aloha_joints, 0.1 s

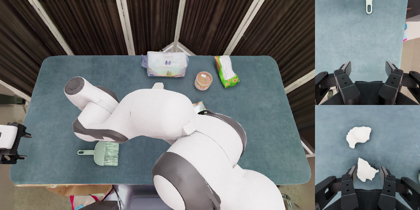R joints 19 48 31 -94 -32 133 99, 480 235 28, 0 0 -100, -99 -16 0, 45. L joints 30 -19 5 -157 3 138 77, 314 470 174, 0 0 -100, -100 -2 0, 66. Camera 221 -28 833, 38 0 -93, 1 -100 1
[0.526, -0.324, 0.091, -2.739, 0.050, 2.416, 1.336, 0.78, 0.325, 0.840, 0.546, -1.636, -0.558, 2.320, 1.737, 0.53]

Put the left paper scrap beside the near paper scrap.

[0.526, -0.324, 0.091, -2.739, 0.050, 2.416, 1.336, 0.78, 0.268, 0.739, 0.603, -1.679, -0.513, 2.254, 1.697, 0.53]
